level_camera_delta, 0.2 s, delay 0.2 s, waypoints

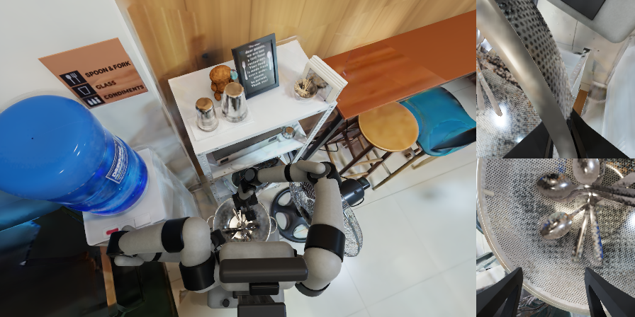R 53 1133 205, 17 96 -21, -95 9 -31, 55. L -80 1217 76, 25 91 33, -82 38 -42, 12. Camera 680, 1 93 36, 100 -1 0

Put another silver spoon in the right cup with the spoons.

R482510468483496501501 L507499500499504500488
